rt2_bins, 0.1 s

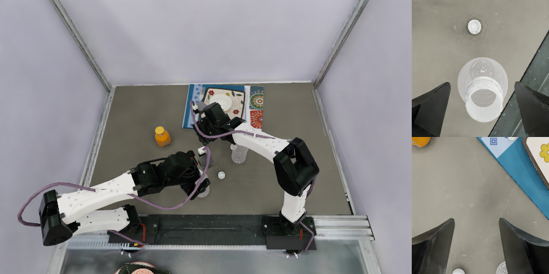R 357 14 117, 48 48 -73, 68 -74 -5, 60. L 143 40 157, 33 -62 -71, -88 -48 1, 87. Camera -141 -25 964, 50 4 -87, 1 -100 -4

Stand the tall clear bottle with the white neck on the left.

0 128 128 128 128 128 128 76 128 128 127 128 128 128 0
